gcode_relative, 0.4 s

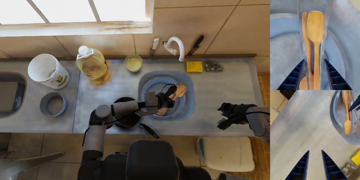R 308 -437 110, 18 17 -97, 70 67 24, 30. L 415 -181 -47, 30 -52 -80, -67 -71 20, 48. Camera 150 -15 1054, 29 7 -95, 2 -100 -7

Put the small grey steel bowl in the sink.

T1 G91 G1 X0.0 Y0.0 Z0.0 A0.0 B0.0 C0.0 S30.0
T2 G91 G1 X0.0 Y0.0 Z0.0 A0.0 B0.0 C0.0 S59.9
